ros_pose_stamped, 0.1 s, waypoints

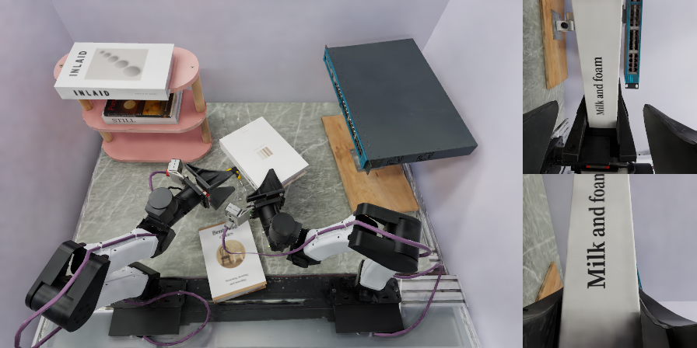R 269 -33 211, 95 32 4, -3 -2 100, 41. L 256 81 214, 71 -71 1, -1 0 100, 84. Camera -179 8 966, 52 -2 -85, -2 -100 2
right_pose: {position: {x: 0.2686, y: -0.0327, z: 0.2113}, orientation: {x: 0.409, y: 0.560, z: 0.587, w: 0.418}}
right_gripper: {position: 0.0414}
left_pose: {position: {x: 0.2557, y: 0.0812, z: 0.2139}, orientation: {x: 0.651, y: 0.269, z: 0.272, w: 0.656}}
left_gripper: {position: 0.0842}

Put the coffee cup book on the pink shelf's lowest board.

right_pose: {position: {x: 0.2684, y: -0.0336, z: 0.2090}, orientation: {x: 0.410, y: 0.562, z: 0.586, w: 0.417}}
right_gripper: {position: 0.0307}
left_pose: {position: {x: 0.2654, y: 0.0698, z: 0.2199}, orientation: {x: 0.651, y: 0.268, z: 0.274, w: 0.656}}
left_gripper: {position: 0.0849}
